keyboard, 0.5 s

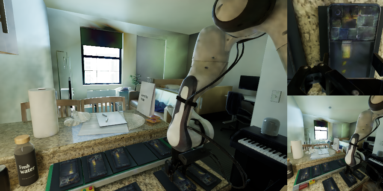R 179 501 570, 2 100 -2, -88 1 -47, 75. Camera 547, 1 20 98, 100 -4 0

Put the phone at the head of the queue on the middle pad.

> f12 x13
